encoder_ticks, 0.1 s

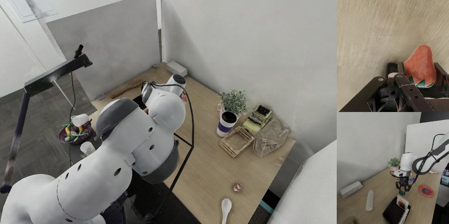R joints -24 57 45 -97 -23 136 -86, 620 237 69, -12 32 -94, -94 -33 1, 41. Camera 212 -241 868, 45 43 -78, 70 -72 0
1780,2695,2556,948,1786,3595,1065,41

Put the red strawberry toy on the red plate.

1700,2648,2571,842,1786,3642,1054,1
